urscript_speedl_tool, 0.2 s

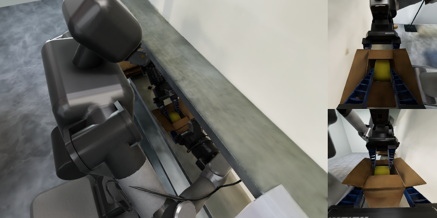R 63 743 540, -52 14 84, 85 0 53, 82. L 40 722 573, 39 65 -65, -85 0 -52, 45. Camera 825, 0 77 64, 100 0 0

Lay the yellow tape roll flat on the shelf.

speedl(in_tool([0.000, 0.000, 0.000, 0.00, 0.00, 0.00]), a=5) # right
rq_move(82) # right
speedl(in_tool([0.066, -0.003, -0.066, 0.05, 0.52, -0.02]), a=5) # left
rq_move(183) # left
